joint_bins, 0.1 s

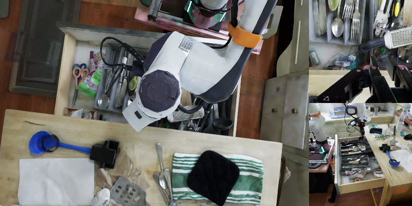R joints -6 -11 -5 -140 0 133 -21, 467 -89 82, 6 1 -100, -16 99 0, 22. Camera 477 -90 751, -3 -1 -100, -28 96 -1

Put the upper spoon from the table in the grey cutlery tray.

131 141 131 143 131 128 126 63
